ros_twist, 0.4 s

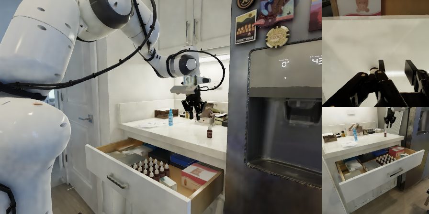R 675 -224 121, 16 -7 -98, 42 91 0, 36. Camera -183 -369 278, 93 36 -12, 36 -93 0

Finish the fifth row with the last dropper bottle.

twist: {linear: {x: 0.086, y: -0.100, z: -0.023}, angular: {x: -0.01, y: -0.03, z: 0.00}}
gripper: {position: 0.035}
